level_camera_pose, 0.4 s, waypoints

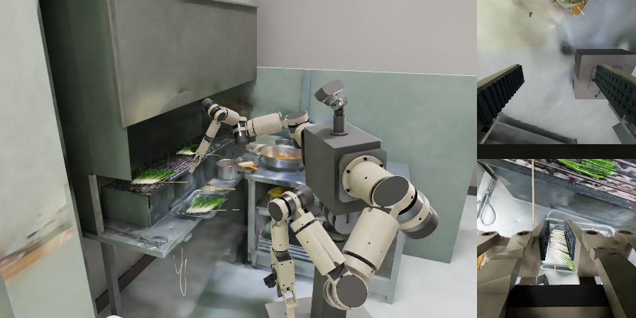R -227 653 1647, -46 88 11, 12 -6 99, 18. L 133 739 809, 11 99 2, -20 0 98, 76. Base. Head -50 45. Camera 906, 0 34 94, 100 0 0
R443663662454588511512494599018 L533685452511599502480500598076 B500500500 E500500

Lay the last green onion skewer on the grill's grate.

R463696660459591510516497599019 E501500
